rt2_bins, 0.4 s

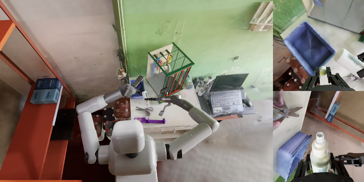R 462 -130 123, 23 92 -31, -38 37 85, 40. L 522 -50 179, 50 -29 -82, -60 -80 -9, 16. Camera -133 -25 1241, 52 -1 -85, -5 -100 -1

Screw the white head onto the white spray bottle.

0 131 128 129 138 140 117 255 125 127 132 127 125 123 255
